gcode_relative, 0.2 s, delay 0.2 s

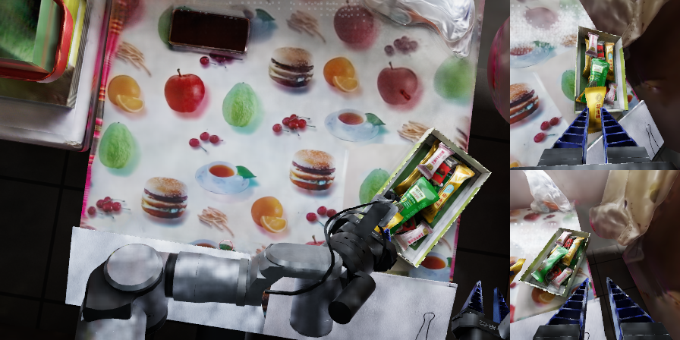R 254 -339 144, 79 -16 -59, -21 -98 -1, 33. L 335 -143 105, 39 -51 -77, -47 -83 31, 21. Camera 363 105 1084, 4 1 -100, 15 -99 0

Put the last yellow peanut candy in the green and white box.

T1 G91 G1 X0.0 Y0.0 Z0.0 A0.0 B0.0 C0.0 S33.0
T2 G91 G1 X0.3 Y-19.1 Z-5.7 A-1.0 B-0.3 C-3.0 S9.2
